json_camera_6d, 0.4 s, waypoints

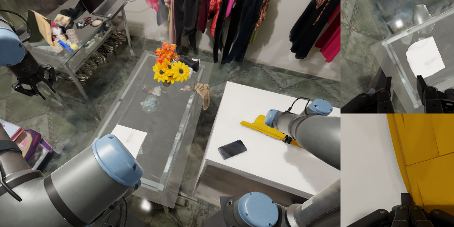R 620 145 1018, 2 56 83, 67 -63 40, 0. L -456 -76 699, 2 57 82, 65 -63 42, 36. Camera 1031, -2 -56 -83
{"right": {"position": [0.620, 0.145, 1.018], "rotation": [-0.744, -0.545, 0.385, 0.667, -0.625, 0.404], "gripper": 0.000}, "left": {"position": [-0.456, -0.076, 0.699], "rotation": [-0.759, -0.526, 0.384, 0.651, -0.635, 0.417], "gripper": 0.036}}

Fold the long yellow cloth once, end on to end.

{"right": {"position": [0.623, 0.144, 1.022], "rotation": [-0.744, -0.546, 0.385, 0.667, -0.626, 0.404], "gripper": 0.000}, "left": {"position": [-0.456, -0.076, 0.699], "rotation": [-0.759, -0.526, 0.384, 0.651, -0.635, 0.416], "gripper": 0.035}}
